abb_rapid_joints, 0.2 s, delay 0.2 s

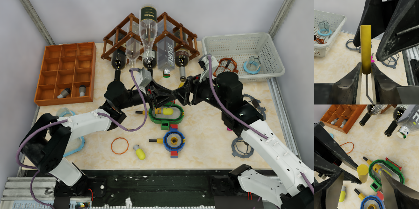R joints 29 58 52 -9 -17 17, 283 -90 282, 67 70 -25, 60 -71 -38, 57. L joints -39 92 47 55 39 -17, 277 -66 253, 19 -97 14, -97 -17 18, 14. Camera -153 -37 957, 48 4 -87, 0 -100 -4
T_ROB_R: MoveAbsJ [29.1,58.1,52.2,-9.3,-17.0,17.0], vmax, fine, tool0;
T_ROB_R: g_MoveTo 57.3;
T_ROB_L: MoveAbsJ [-39.1,91.7,46.6,55.5,39.2,-16.5], vmax, fine, tool0;
T_ROB_L: g_MoveTo 14.3;

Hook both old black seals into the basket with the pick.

T_ROB_R: MoveAbsJ [29.1,58.3,52.1,-8.8,-16.8,17.1], vmax, fine, tool0;
T_ROB_R: g_MoveTo 57.6;
T_ROB_L: g_MoveTo 0.0;
